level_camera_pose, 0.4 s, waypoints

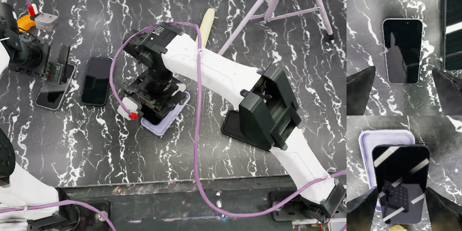R -45 756 293, -21 93 -30, -80 1 60, 72. L -347 726 364, 11 92 37, 96 0 -28, 89. Camera 798, -1 95 32, 100 1 0
R489689323479593470420501560072 L413681341511592537596500472089

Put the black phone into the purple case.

R489688323480593471419501559031 L412684340511594533596499472090
